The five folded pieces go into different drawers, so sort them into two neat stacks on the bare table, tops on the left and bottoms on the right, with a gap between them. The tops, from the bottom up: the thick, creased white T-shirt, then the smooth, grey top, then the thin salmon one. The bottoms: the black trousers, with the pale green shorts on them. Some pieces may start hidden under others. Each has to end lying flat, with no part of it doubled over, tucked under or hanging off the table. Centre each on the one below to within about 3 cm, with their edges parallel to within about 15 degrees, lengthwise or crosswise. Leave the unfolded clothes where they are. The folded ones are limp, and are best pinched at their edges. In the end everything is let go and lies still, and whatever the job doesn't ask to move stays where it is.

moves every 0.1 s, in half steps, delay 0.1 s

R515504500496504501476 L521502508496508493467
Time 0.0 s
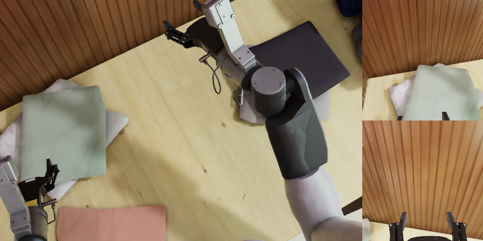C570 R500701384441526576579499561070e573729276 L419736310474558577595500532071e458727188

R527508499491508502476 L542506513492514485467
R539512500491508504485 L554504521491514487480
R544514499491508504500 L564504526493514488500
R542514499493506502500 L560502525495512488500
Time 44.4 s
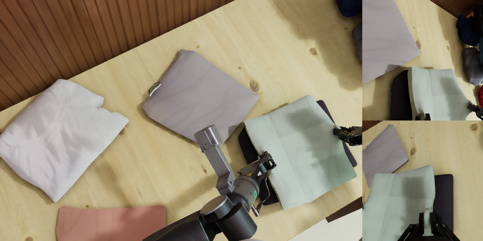C570 R592753337441570540580545539010e635681234 L548754322541567562572434523009e452715244

R504514501 L499510502
R502516499501500498492 L496514501501500496491
R502514501 L497510503
R502514501503500497492e493516496 L493512502
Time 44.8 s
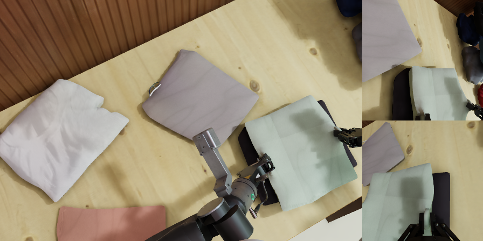C570 R593756337442571541581543540010e635682234 L548757322543565562571433522009e451716242

R504514501e493516494 L495510503
R502510501 L495508503501498496491
R502506501 L495506503
L495504503
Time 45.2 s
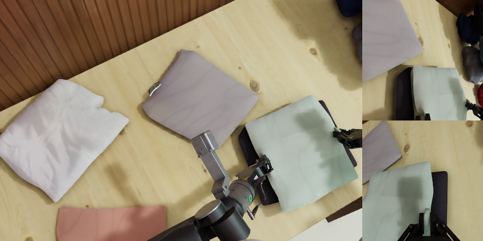C570 R594759337443571542582542540010e634684234 L548758321544564563569431521009e451717241

L495502503
L495502503
L495502505
L495502505
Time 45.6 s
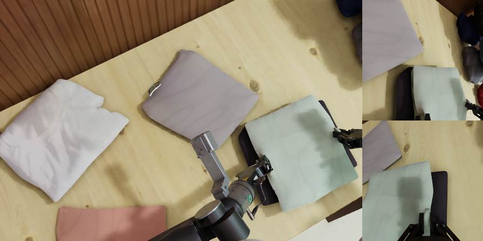C570 R594759337443571542582542540010e634684234 L548759321544564563569431522009e450717241

L495500503
L495500503
L495500503
R501500498501500498519 L497500503499500502519
R501500498501500498519 L497500503499500502519
R498498499500500500515 L499498502500500500514
R496496501 L507494498
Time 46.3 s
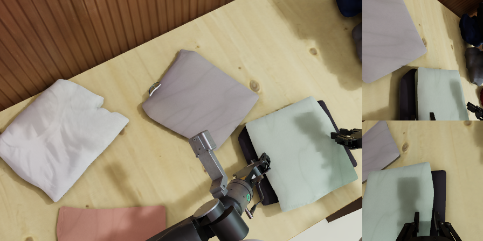C570 R595759337444572542582541540026e634684234 L547759322543565563570432523026e450717241

R496496501 L507494498
R496498501 L506496500
L504496499
hold
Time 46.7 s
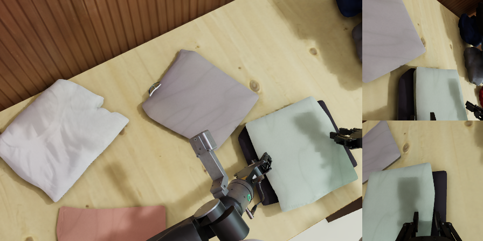C570 R594759337444571542582541540028e634684234 L547759322543565563569432522027e450717241

hold
hold
hold
hold
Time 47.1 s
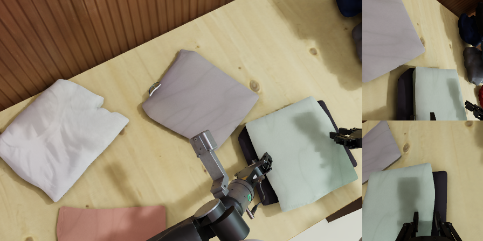C570 R594759337444571542582541540028e634684233 L547759322544565563569432522027e451717241

hold
R498480501511500505518 L500484500498498499519
R495460503522500510518 L500468500494498500519
R487454509525500509511 L495454505492498500511
R476456518525500509500 L487452511492496500500
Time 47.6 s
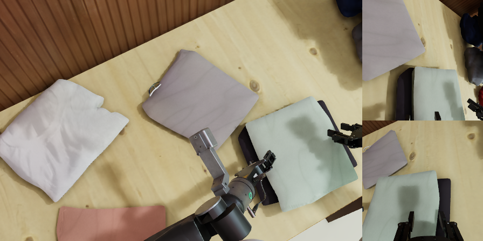C570 R593754338441564548580540545045e632685230 L547755321543567560570433526044e450716242

R458466532523500508500 L472464517494496500500
R446482537521500506500 L464474519494496500500
R452488531515498504500 L464486517495494503500
R452496531514498504500 L462494519497494503500
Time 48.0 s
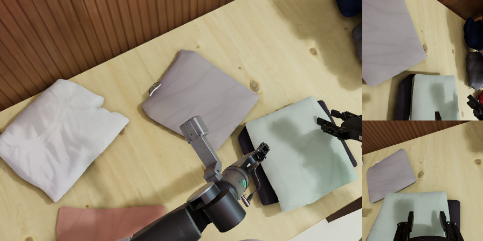C570 R584748344438553557578536551046e630689229 L541749324540571558569435532045e449713245

R446500539514496502500e485544525 L455504519495496503500
R439500541514496504500 L448508523493494502500
R440498544514498504500 L446508525493492504500
R440502544512496501500 L446508523495492505500
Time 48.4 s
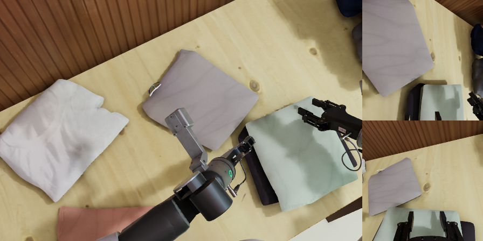C570 R574748351436547561577533555046e627697234 L533749327537574556569438537045e445712245

R441502542513494499500 L448508523495492505500
R441502542511494499500 L446512523495492505500
R440502544509494498500 L446510525495490505500
R440500544509494496500 L446510523492490506500
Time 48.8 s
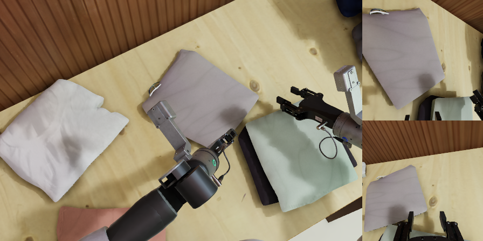C570 R562749359434543562575528560046e625703242 L523751332532577554569441543045e442710245

R441502542509494496500 L448508523494490507500e486480515
R440504544508492494500 L446508525494488507500e484478514
R442502544508492494500 L446510523494488509500
R440502544506492493500e477526556 L449512521494488509500
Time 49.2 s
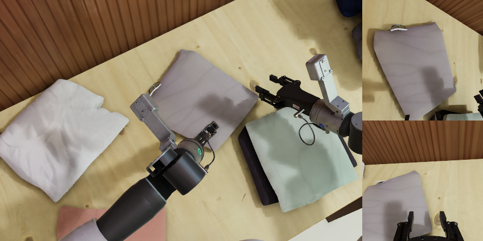C570 R550751368433543561573522565046e623708253 L512753336525582552568447551045e440706247

R440508544505492491500e472526559 L448512523494486509500
R442504544506492491500 L451510522494486509500
R445512543505492491500 L457516520494486509500e497478520
R445520541503492488500 L462526519494486509500e500478523
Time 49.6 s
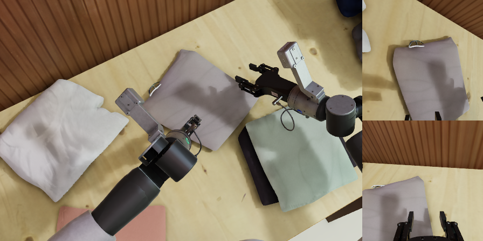C570 R538753376432545558570515570046e618712265 L502755340515585550565454560045e440704249

R453518535505492489500 L467524516495488511500
R464520527505492491500 L477528508494488509500
R475528522503492490500 L486532505494488509500
R479526517501492490500 L489532503494488509500
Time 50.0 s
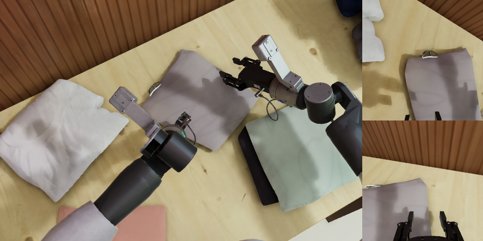C570 R530758381433549555567508574046e613714275 L496760343505588547562460568045e441702253

R484520514502494492500 L493526502496492505500e509486519
R492510508 L496516501e498482514
R497510503 L493510502499498504500
R497514503501498498500 L496514501
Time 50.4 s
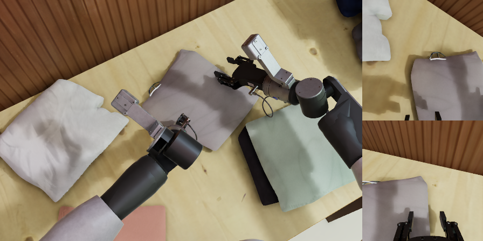C570 R527762384433552553565505576046e611714279 L495764343500589545560464571045e443700255

R496518501 L498516499499498504500
R496514501 L498516499
R496516501501498498500 L501516498498498501500
R496516501 L498516499
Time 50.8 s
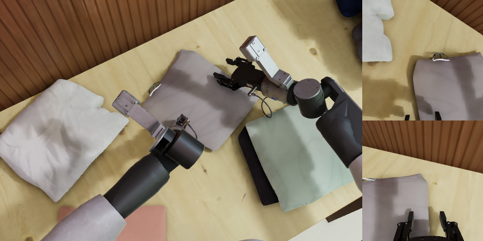C570 R527765384434553553564504577046e610715280 L495767343498589545560465572045e444700256

R496510501 L498512499
R496506499 L499508498e500492506
L501504498e498492506
L495500503
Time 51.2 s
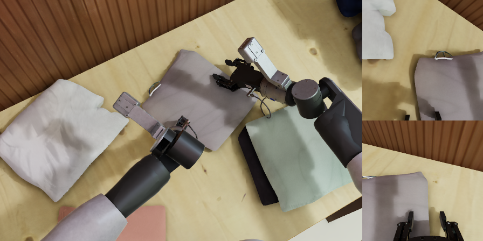C570 R527767384434553553564503577046e609715280 L495768343498590544559466573045e445700256

L498502501
hold
hold
hold
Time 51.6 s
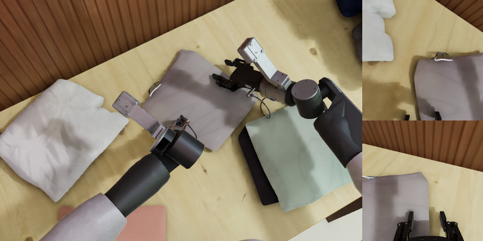C570 R526767384433553553563503577046e609715280 L495768343497590544559466573045e444700257

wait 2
R500500500500500500460 L500500500500498500460
R500500500500500500460 L500500500500498500460
R502500501501500498468 L499502498499500502468
R502500501500500500488 L497502497499500502488
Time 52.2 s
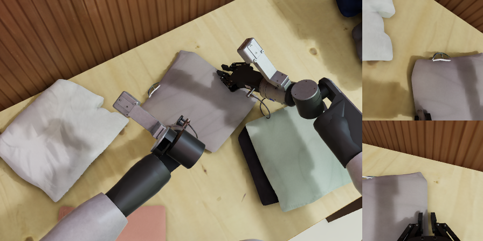C570 R526767384433553552563503577011e609715280 L495768343497590544559465573012e445700257

R501498502500500500492 L499502498500500500488
R501498502500500500492 L499502498498498499488
R501498502500500500492
hold
hold
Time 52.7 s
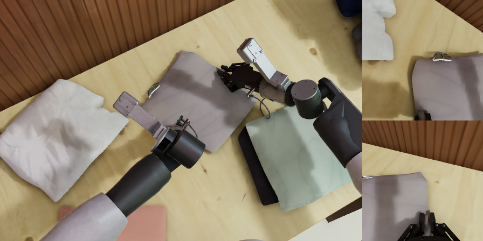C570 R526767384433553552563503578009e609715280 L495768343497590544559466573012e445699257

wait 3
R499484498 L501480502502500499490
R496468493 L506460508505500497490
R492440492499500502492 L508434515508500494490
R489426487497500503492 L512418518508502492490
R487408488 L510400515510502492490
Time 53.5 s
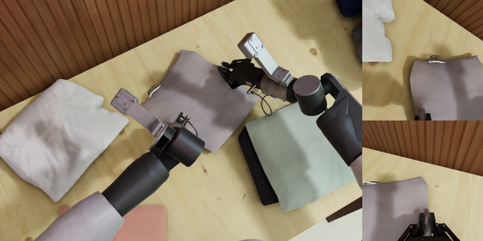C570 R526759383434554552564504577009e611714280 L495761344499589546558463573012e442697257

R488400491499498504492 L507392512510502492490
R474408491499500504492 L490402508513502491490
R462422488499500504492 L472416503513502491490
R439446479498500506492 L450446493510502492490
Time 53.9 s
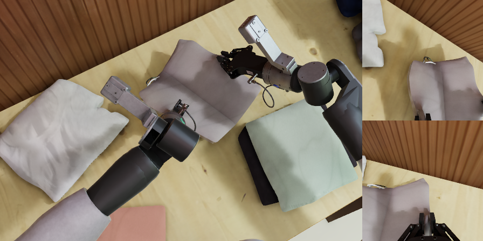C570 R523742381434555551564507576009e613712281 L494743344504586551556456570011e437693256

R429468479498500506492 L438464491512502493490
R436482476498498506492 L448482492508502494490
R437490479498500506492 L447490490506502493490
R430498475 L439492490508502494490
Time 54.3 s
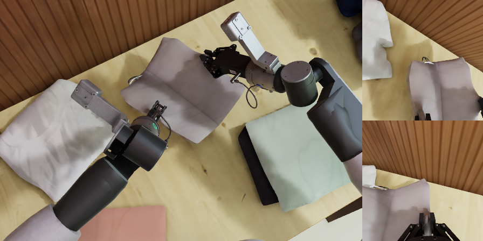C570 R512737378433554551565509575009e606716283 L483738342509583555556450567011e426692247

R421498472498500506492 L429498485508502494490
R421496472 L429498485507502496490e468516435
R421498472496500505492 L429498485e476518437
R422498473 L433498486504500495490
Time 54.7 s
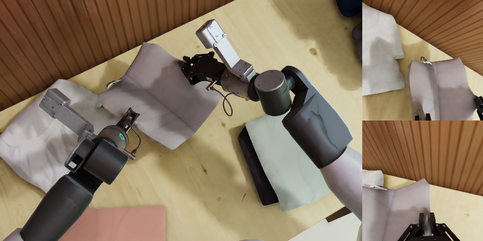C570 R499738374433554552567511574009e597721283 L469738339512581558556446564011e418693235

R424500473499500504492 L431498486505502495490
R424500473499502504492 L428498484
R423500471 L429500485502502501490e490510452
R422500473499500504492 L431498487e497514458
